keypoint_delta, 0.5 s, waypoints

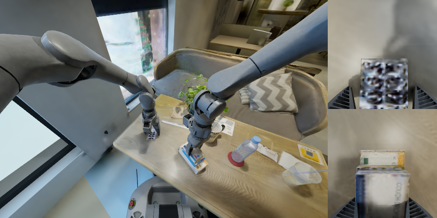R 161 579 271, 5 100 0, 86 -4 51, 64. L -79 670 434, 0 100 0, -99 0 11, 83. Base. Camera 685, 0 70 71, 100 0 0

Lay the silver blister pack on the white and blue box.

R499500501486501490516499508 L500500500510500499490500502 B500500499
